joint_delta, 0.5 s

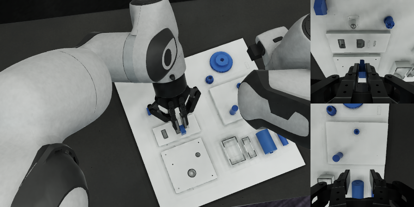R joints 5 -4 -10 -153 1 149 -63, 420 -284 126, 1 2 -100, 20 -98 -2, 32. L joints -5 34 -27 -110 -9 115 -82, 407 -80 81, -54 -13 -83, 20 -98 2, 11. Camera 157 26 1007, 31 -6 -95, -18 -98 0

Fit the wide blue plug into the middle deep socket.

R491477506490466483539499 L493513508511526502494489
